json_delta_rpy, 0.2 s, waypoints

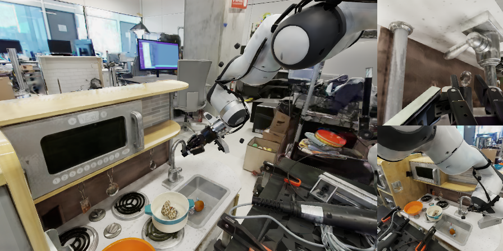R 723 -148 183, 49 63 -61, -79 61 0, 26. Camera 241 404 604, 60 -71 -37, -76 -65 4

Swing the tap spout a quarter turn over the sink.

{"arm": {"position": {"x": -45.0, "y": 15.6, "z": 8.9}, "rotation": {"roll": -0.3, "pitch": 0.4, "yaw": -3.5}, "grip": 0.29}}
